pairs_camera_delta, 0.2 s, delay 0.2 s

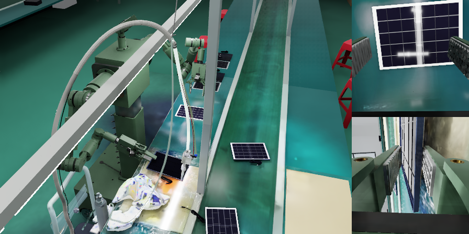R -127 234 1858, 90 44 -7, -30 72 62, 24. L 139 -150 2244, -8 94 34, -94 -19 28, 84. Camera 1277, 0 -83 -56

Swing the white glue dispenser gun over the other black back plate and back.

R: position x=+0 y=+3 z=+2 rotation rx=+2.3 ry=-3.4 rz=+4.9 grip=+2 | L: position x=+0 y=+0 z=+0 grip=+1
